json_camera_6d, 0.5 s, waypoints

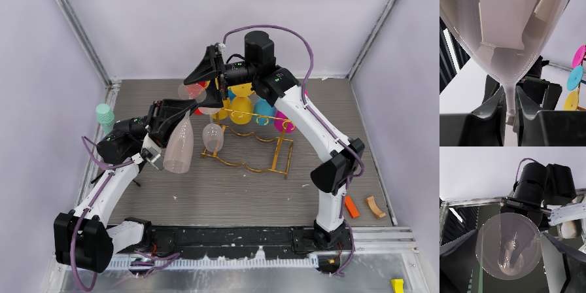R -68 -136 658, -98 18 -3, 8 57 82, 70. L -66 -93 626, 93 -15 -32, 35 55 76, 9. Camera 965, -2 -50 -87
{"right": {"position": [-0.068, -0.136, 0.658], "rotation": [-0.169, -0.799, 0.577, 0.079, 0.572, 0.816], "gripper": 0.070}, "left": {"position": [-0.066, -0.093, 0.626], "rotation": [-0.066, 0.825, -0.561, 0.349, 0.546, 0.762], "gripper": 0.009}}

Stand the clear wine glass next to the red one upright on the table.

{"right": {"position": [-0.068, -0.135, 0.658], "rotation": [-0.169, -0.788, 0.593, 0.080, 0.588, 0.805], "gripper": 0.087}, "left": {"position": [-0.066, -0.092, 0.628], "rotation": [-0.052, 0.828, -0.558, 0.347, 0.539, 0.768], "gripper": 0.000}}
